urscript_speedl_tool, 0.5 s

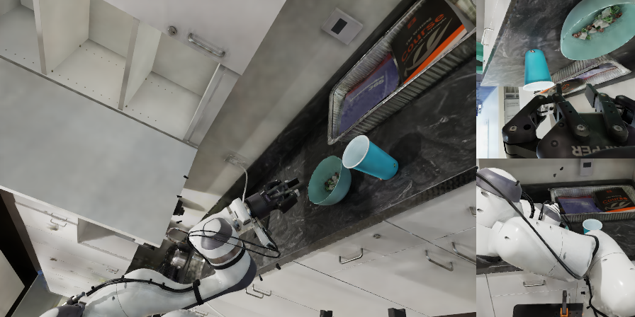R -308 364 713, 75 60 29, -22 -18 96, 43. Camera 541, -40 21 89, 47 88 0

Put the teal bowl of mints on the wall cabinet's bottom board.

speedl(in_tool([0.048, -0.016, 0.053, 0.01, 0.02, 0.06]), a=5)
rq_move(128)
